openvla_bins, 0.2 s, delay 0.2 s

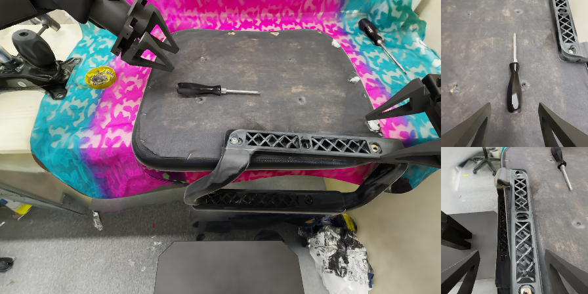R 254 -19 308, -76 27 59, 8 -86 50, 74. L -100 -180 391, 71 39 59, -5 86 -51, 55. Base. Camera 401, -1 -51 -86

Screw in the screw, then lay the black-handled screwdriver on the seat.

done
